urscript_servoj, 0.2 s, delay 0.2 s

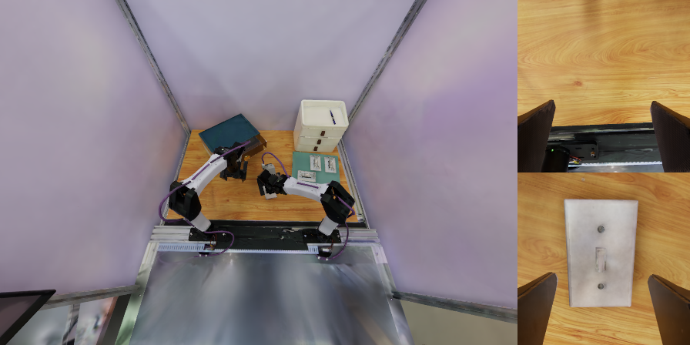R joints 54 97 63 -29 20 32, 253 -31 62, 53 14 -84, 29 -96 2, 85. L joints -28 92 81 -66 -6 -22, 272 168 145, 24 -1 -97, -9 -100 -1, 85. Camera -158 25 954, 50 1 -86, 2 -100 0
servoj([0.9357, 1.6990, 1.0954, -0.4977, 0.3451, 0.5532]) # right
rq_move(2) # right
servoj([-0.4860, 1.6101, 1.4077, -1.1433, -0.1026, -0.3864]) # left
rq_move(0) # left

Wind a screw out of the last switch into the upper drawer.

servoj([1.1491, 1.4675, 0.6895, -0.0309, 0.6924, 0.5818]) # right
rq_move(0) # right
